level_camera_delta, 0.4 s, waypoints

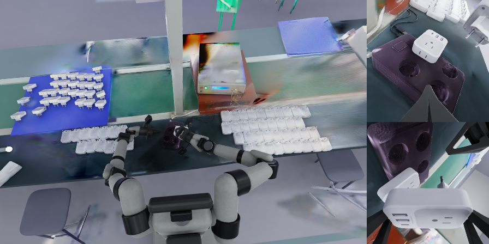R -34 1110 629, -52 59 61, -68 -72 12, 82. L -167 1172 676, 92 36 15, 28 -35 -89, 0. Camera 1255, -2 84 54, 100 2 0

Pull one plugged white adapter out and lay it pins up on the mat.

R534463514534507545459 L520445487454496461500
